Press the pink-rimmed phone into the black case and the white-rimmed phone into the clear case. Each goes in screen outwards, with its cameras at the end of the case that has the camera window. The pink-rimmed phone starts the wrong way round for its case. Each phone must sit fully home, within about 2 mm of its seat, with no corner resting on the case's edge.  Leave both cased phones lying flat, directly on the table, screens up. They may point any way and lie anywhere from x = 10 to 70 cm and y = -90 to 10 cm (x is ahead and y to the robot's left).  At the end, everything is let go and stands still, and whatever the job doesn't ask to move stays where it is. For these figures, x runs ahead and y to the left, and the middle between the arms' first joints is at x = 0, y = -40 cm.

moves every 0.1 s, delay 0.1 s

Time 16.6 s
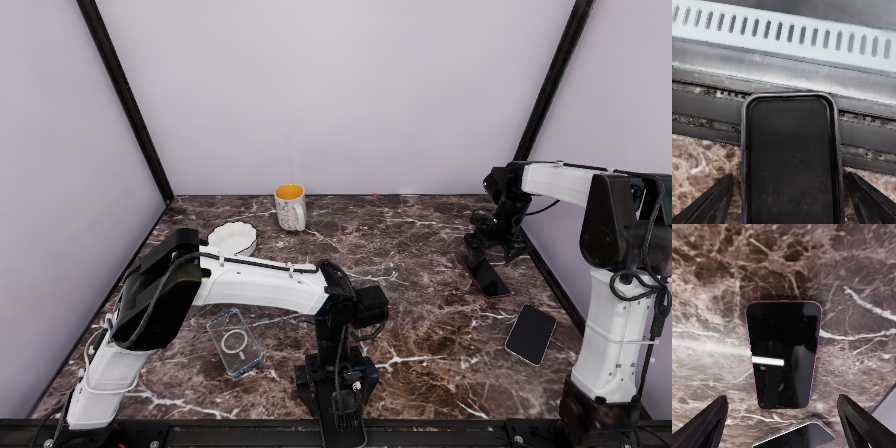C540 R595651388501600499598499517094 L500661308508589455402498480094

R500505499 L499500500500500500471
R500509500 L499499500500500500471
R501516500 L499500500500500500480
R501523499499501500500 L500499501500500500491
R501527496 L500499500500500500491
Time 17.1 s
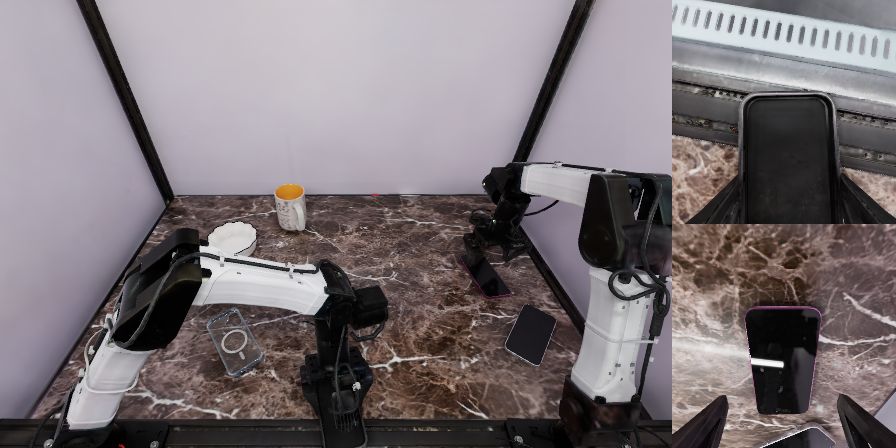C540 R595653390501600500598499517094 L500661308508589454402498480075

R501528495 L500499500500500500491
R501523496 L500496500
R501519497 L500494500
R501513497 L501488501500499500490
R501511496 L501483501500498500490
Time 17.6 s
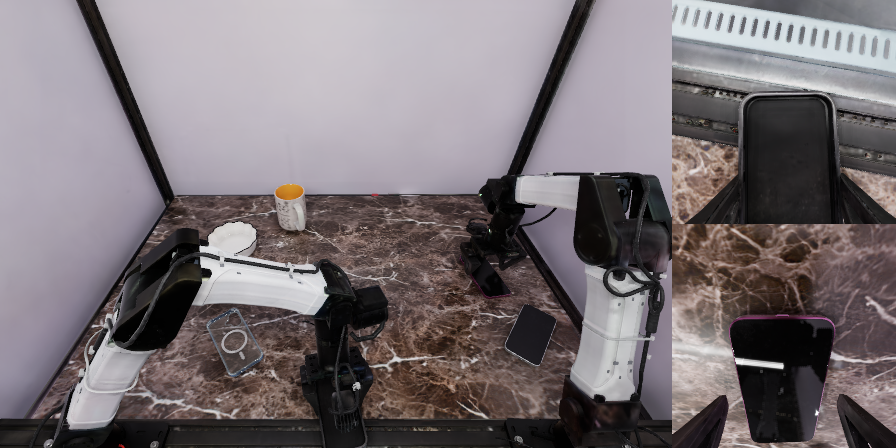C540 R595660390501600500599499517094 L500661308507589454402498480075

R501509495 L506476506500490500490
R500507494 L512470511501482499490
R500507493 L522467519501468498490
R501506492 L530462526502457496490
R501506492 L537463532503447495490
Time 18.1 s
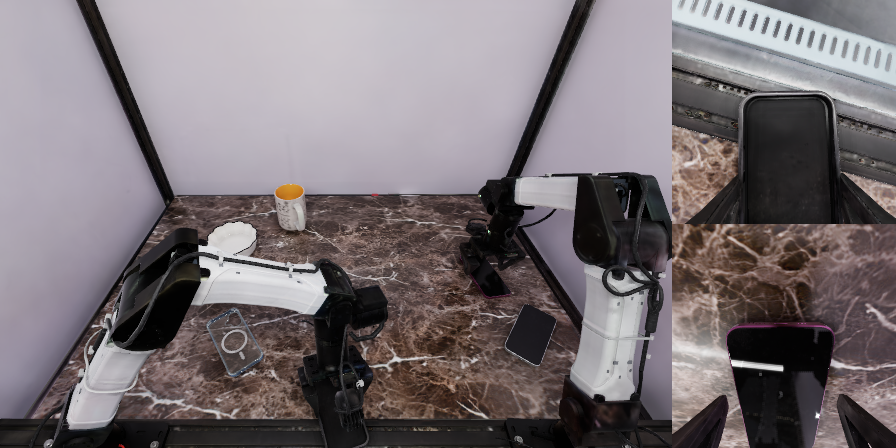C540 R595661391501600501599498517094 L501660308509589455406492467075

R500505492 L538468538503441495490
R500503495 L538477540503438496490
R500501498 L539483544504436497490
L540483546505435496490
L541480547506434495490
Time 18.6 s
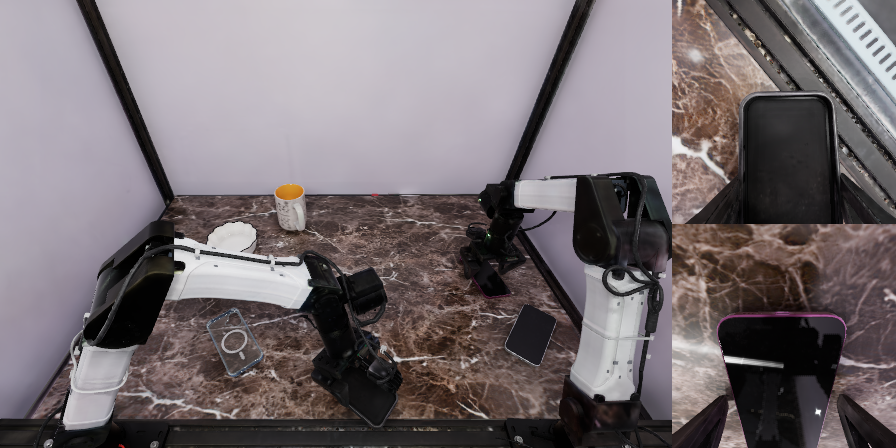C540 R595663388502600498599499517094 L510657317530590470444491418075

L542477549507433494490
L542476547507434493490
L542476546507434493490
L545477548507434493490
L540486547507438493490
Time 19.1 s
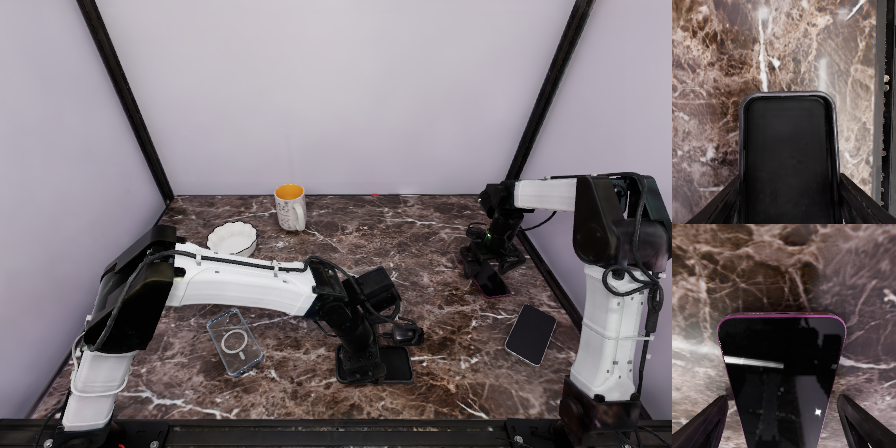C540 R595663388502600498599499517094 L521656329539592500510496401075

L531493544506442495490
L519499537505452497490
L514499532506460497490
L510499526506471497490
L507498521506480496490
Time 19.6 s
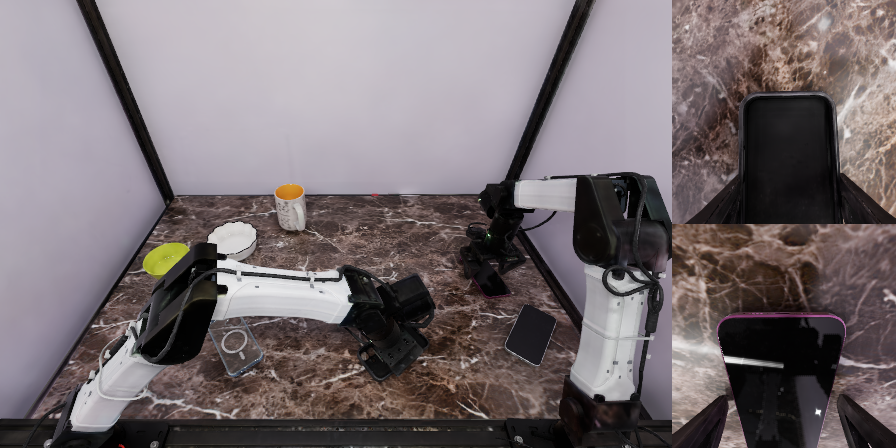C540 R596663388502600498599499517094 L530659339532592522560498420075

L507497517507486496490
L505500517507490496490
L505501518507492497490
L505503518507493497490
L504502517507493497490
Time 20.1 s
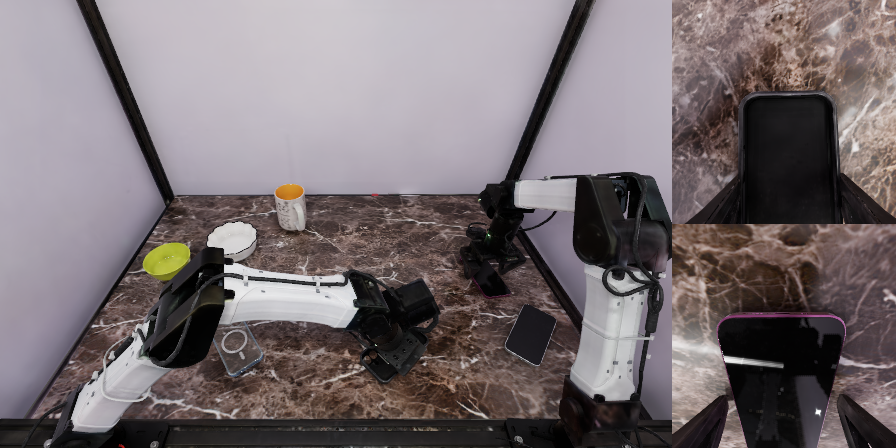C540 R596663388502600498599499517094 L531660339531592525566498425075

L504502517507493497490
L503501517507493498490
L503501516506494498490
L502501516506494498490
L502501516506494498490
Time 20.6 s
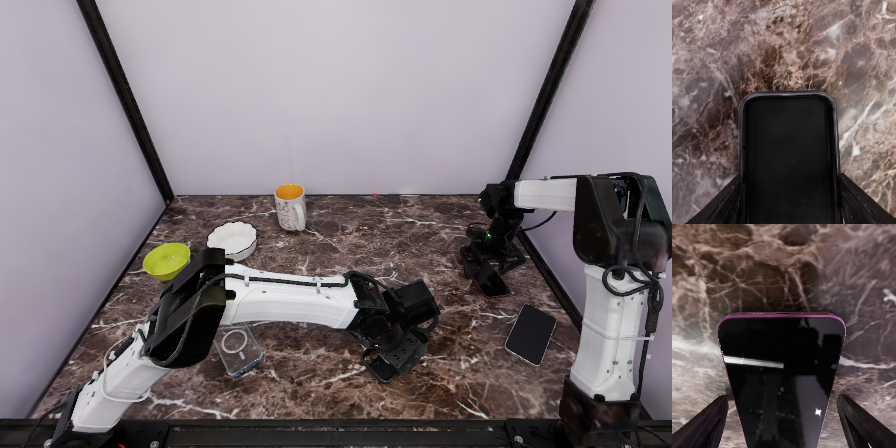C540 R596663388502600498599499517094 L531661339531592525567498426075

L502500514506495498490
L501499511505496499490
L500498507503497500490
L500498505503498500490
L500498505
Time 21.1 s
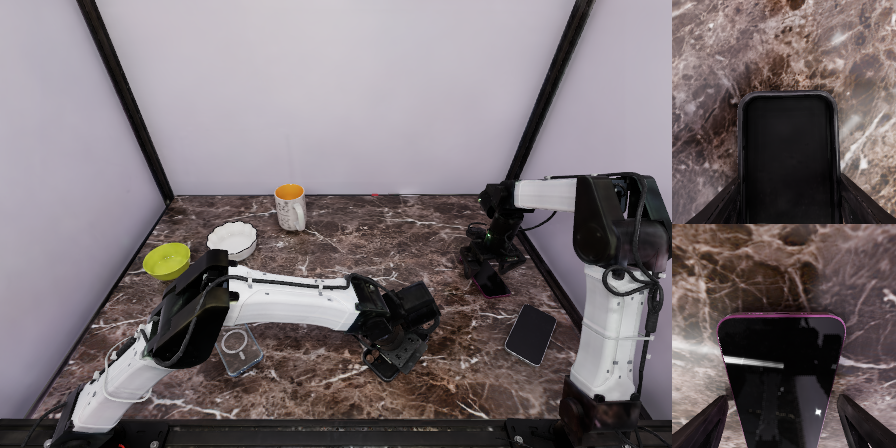C540 R596663388502600498599499517094 L532661341532590529569499428075

L500498504
L500498504
L501498504
L500498504
L500498504
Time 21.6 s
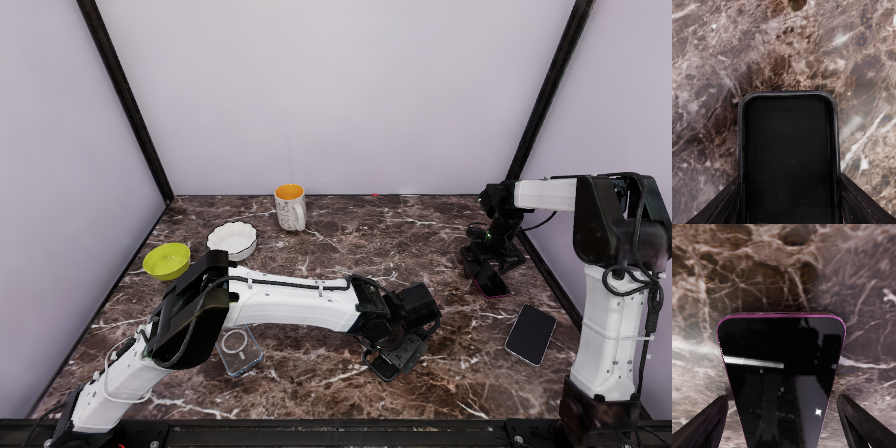C540 R596663388501600498599499517094 L532661341531590531570500428075

L501499504
L501498504
L501499504
L501499503
L501499503
L501498503
L501499503
L501499503
L501499503
L501499503
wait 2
L500500497
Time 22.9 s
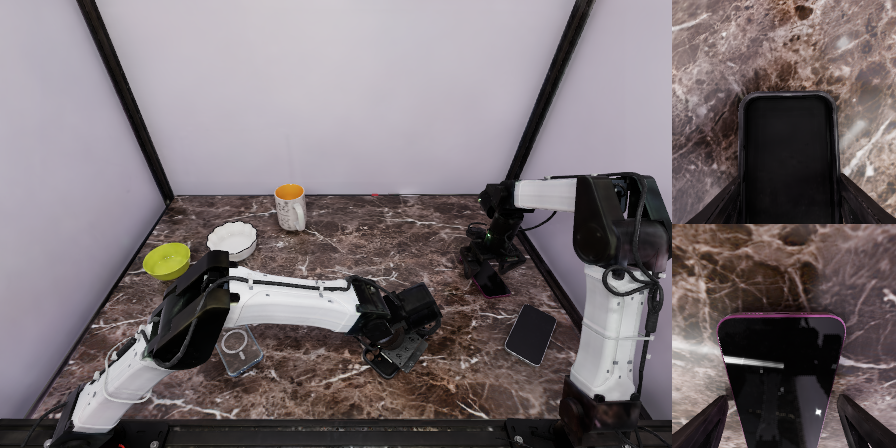C540 R595663388501600498599499517094 L532661343531589534571502430075

L500500497
L500500497
L500500497
R500500500500500500463 L500500497497501500520
R500500500500500500463 L500500497498501500520
R500500500500500500475 L500499496498501500517
R500500500500500500486 L502498491498502500500
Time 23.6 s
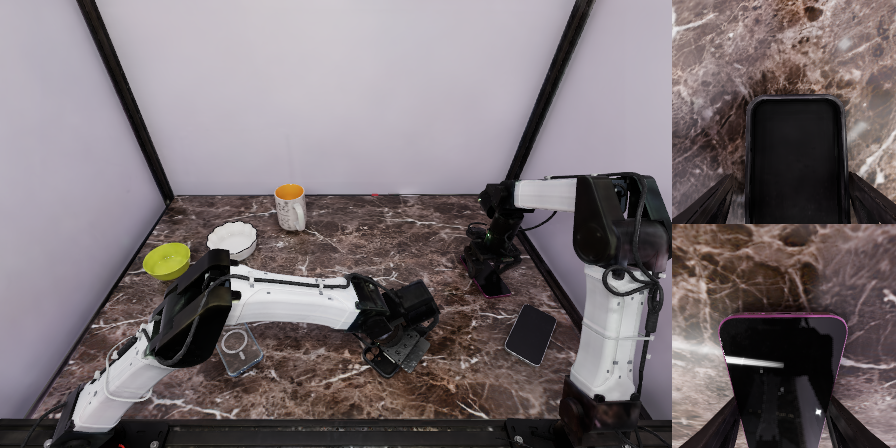C540 R595663388501600498599499517072 L531661345530589534572502431093

R500500500500500500486 L503498489498503500500
R500500500500500500486 L502498491498503500500
L501498493
L501498494
L500494495
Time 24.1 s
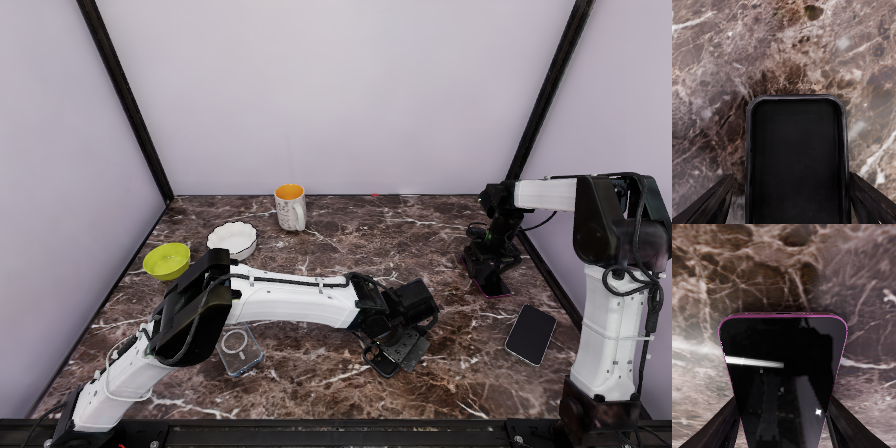C540 R595663388501600498599499517072 L531662345531589533572501430093

L500490496
R500497500 L500481497
R500493500 L501473498
R500486500 L500465499
R499479499 L499461499501499499500
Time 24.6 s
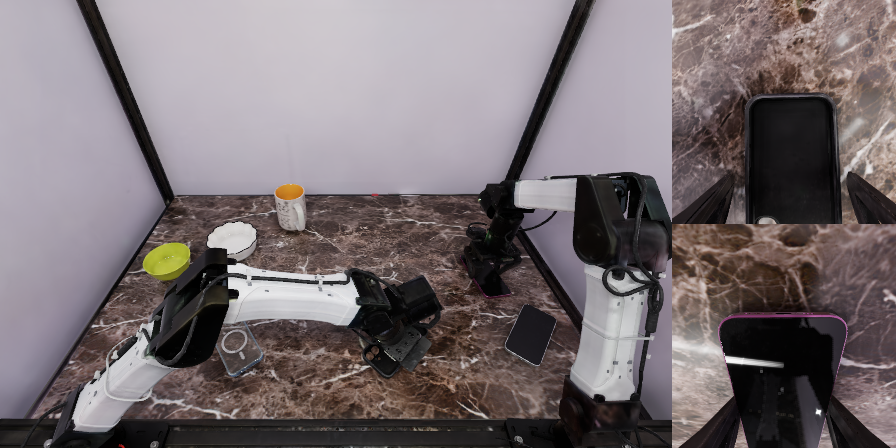C540 R595663388501600498599499517072 L532659344530590531571501429093

R491471494500504500490 L486462499500494499500
R483463490500507500490 L475462500501489499500
R465460479500514500490 L450467501501478499500
R449459469500519501490 L430470503502469498500
R436467458499524502490 L414475505503460498500
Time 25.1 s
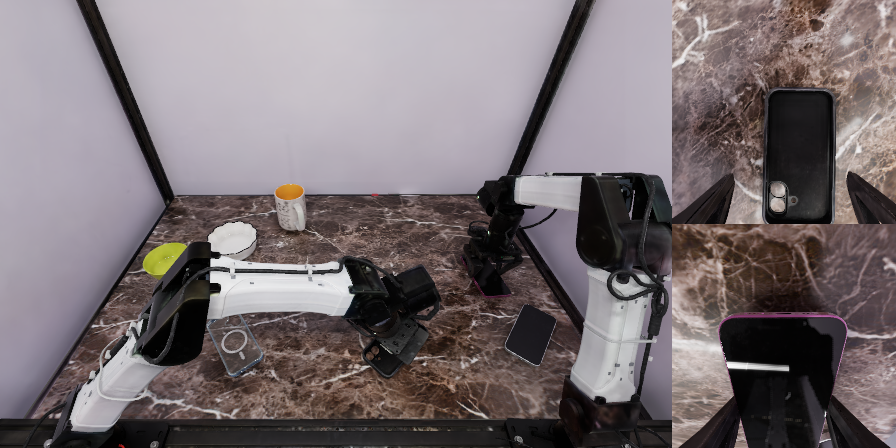C540 R591657385501600496600499509072 L525652343526591532576502435093

R433479447496528503490 L411478508504455496500
R435489442493531503490 L410483512505452496500
R436494444493533503490 L406489512505451497500
R436496447494535503490 L403494513505450498500
R435496448495535504490 L399496513505449499500
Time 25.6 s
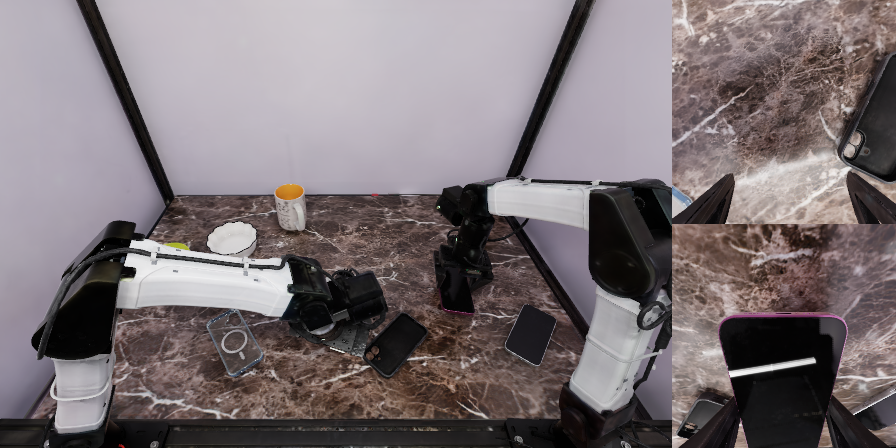C540 R565652366498600492598501482072 L494647341508591541597502475093

R434497450496536504490 L398498512505449499500
R433498452497536505490 L398500510505450500500
R436499456498535505490 L402503508505452500500
R439500459499534506490 L406504506505455501500
R450499469499529505490 L421505503505463502500
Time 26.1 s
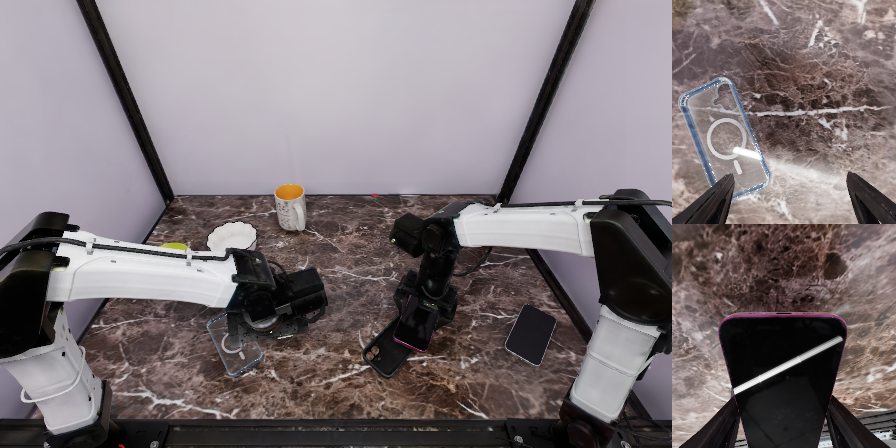C540 R540653345493599488587500450072 L461648344487591540595501530093

R459498477500525505490 L435505502505469502500
R472497487500519504490 L454504501505479503500
R482498494501513503490 L466503501504485503500
R490498498501508502490 L475501500504491504500
R494498499501504502490 L479499500504494504500
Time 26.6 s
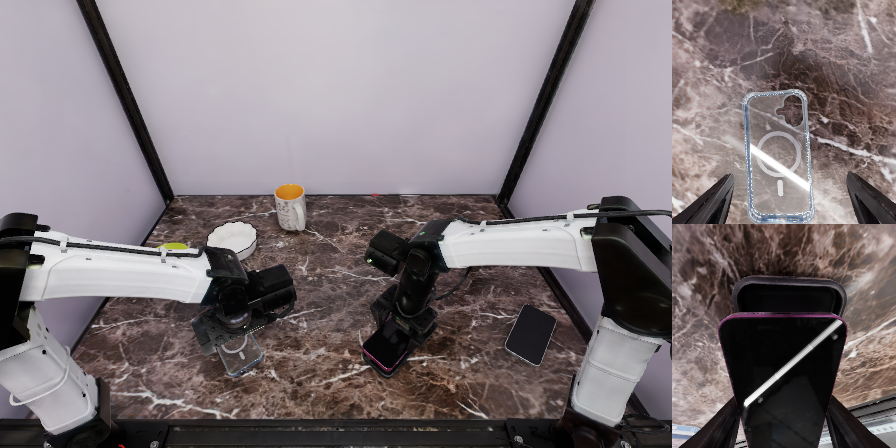C540 R528654338487599490573503431072 L445651345477591535583500556093

R496498498 L481498500503495504500
R496498498 L481498500503496504500
R496497498 L482498500503496504500
R496497498 L482498500503496504500
R497497499 L484498501503497504500
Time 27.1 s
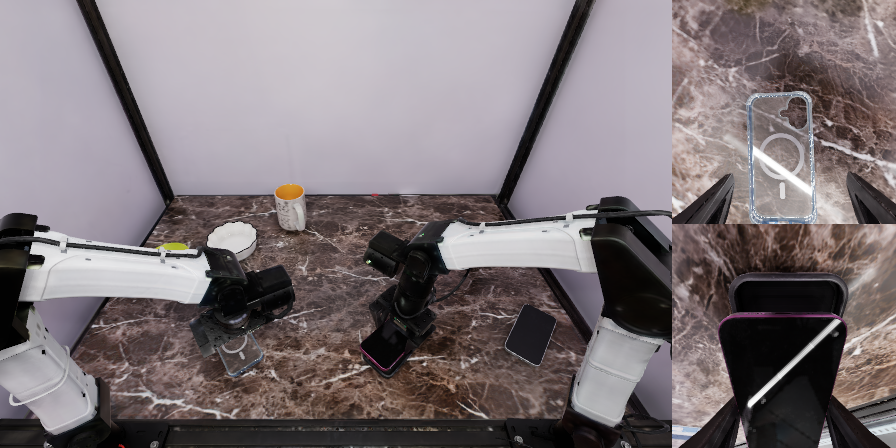C540 R527654337486599491571503429072 L444651345475590536582500558093

R498497500 L488498501502498503500
R499497501 L493499501
R500498501 L497500500
hold
hold
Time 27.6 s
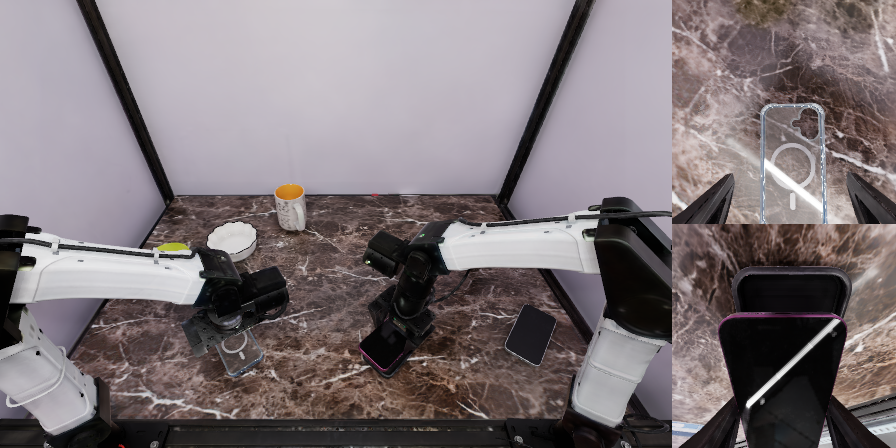C540 R526654337485599491571504429072 L440650345472588537580500560093

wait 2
R502501501
R503502502500501500490
R504505503
R505507503
R504508503
R504507504
R503505504
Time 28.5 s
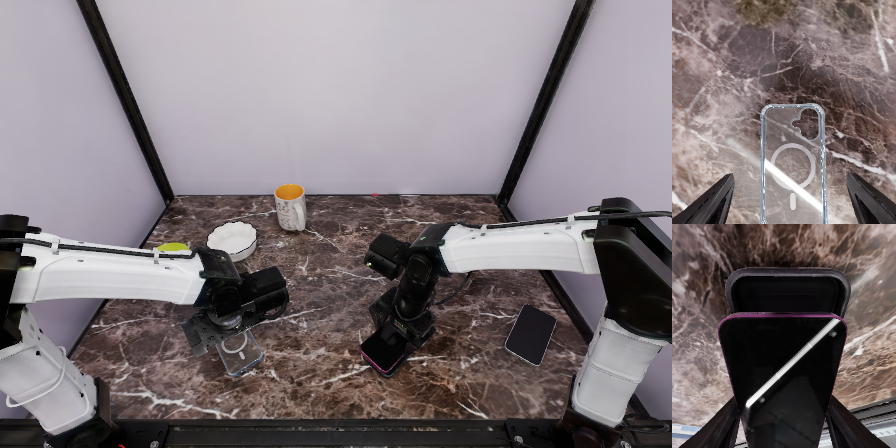C540 R527655337485599491571505429072 L440650345472588537580500560093

R503504504
R503504503
R503503502
R503503502
R503503502
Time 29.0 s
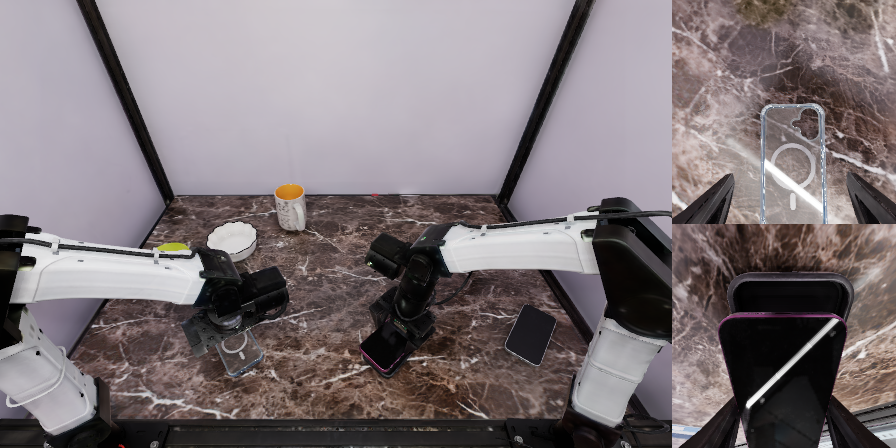C540 R527655338485598492570505429072 L440650345472588537580500560093

R502503501
R501502500
R500502499
R500502499
hold
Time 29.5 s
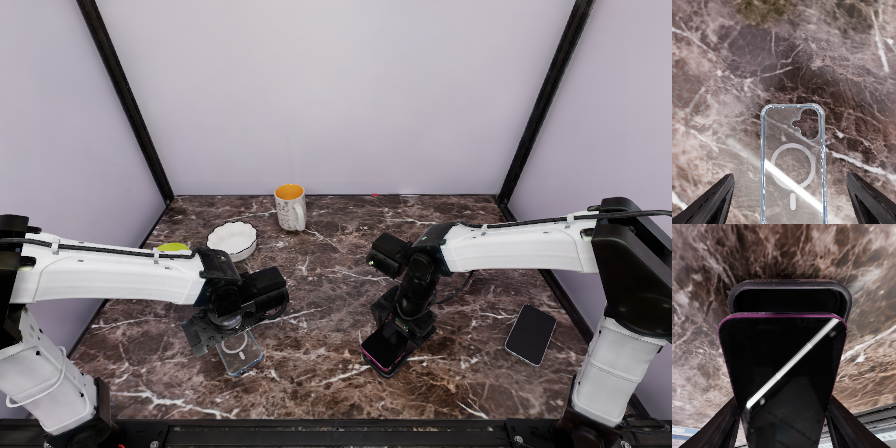C540 R528656338485598492570505429072 L440650345472588537580500560093

R500502499
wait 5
R501504500 L502505500
R502506500 L503509500500501500500
R502508500 L503516500
R501508501 L503522500500502500500
R501505502 L503525500
R501503502 L504524501
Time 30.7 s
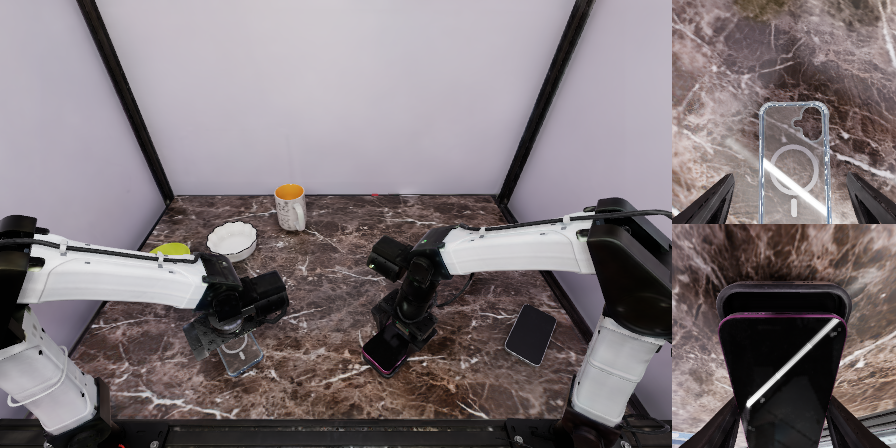C540 R528658338485599491570504429072 L439654345472589537580500560093

R502502502 L506520502
R503502501 L506516502
R504501502 L505512502
R505501503 L504510501
R506500505 L503507500
